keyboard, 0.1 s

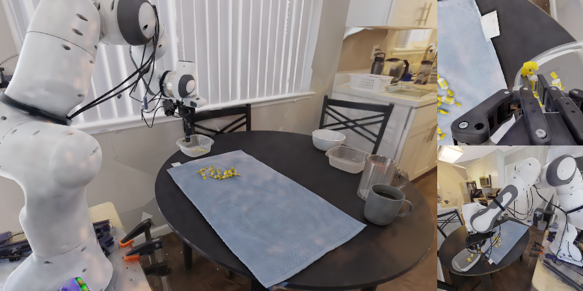R -143 421 1030, -3 100 7, -28 -8 96, 14. Camera 528, 0 40 91, 100 0 0

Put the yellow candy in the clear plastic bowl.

> a2 f7 w14 x14
